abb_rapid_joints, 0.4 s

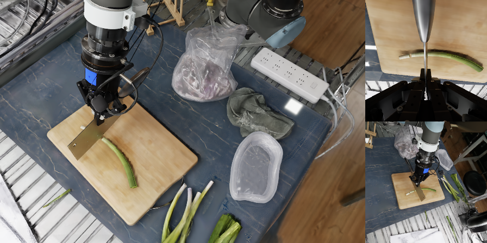R joints -18 -87 109 -130 -84 -197, 604 -45 107, 35 1 -94, -3 100 0, 3. Camera 793 317 754, -41 -27 -87, -60 80 4
MoveAbsJ [-17.8,-87.1,109.1,-129.7,-84.2,-196.8], vmax, fine, tool0;
g_MoveTo 3.2;

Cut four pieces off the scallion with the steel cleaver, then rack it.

MoveAbsJ [-12.2,-87.1,109.4,-130.6,-88.6,-184.3], vmax, fine, tool0;
g_MoveTo 0.2;
